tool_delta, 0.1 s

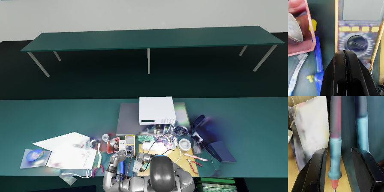R -82 1162 241, -18 98 -3, -94 -16 31, 27. L -185 1033 318, 0 81 58, 100 -1 2, 0. Camera 1180, -2 76 64, 100 3 0

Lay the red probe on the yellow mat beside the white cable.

R500498502501500501499 L500500500
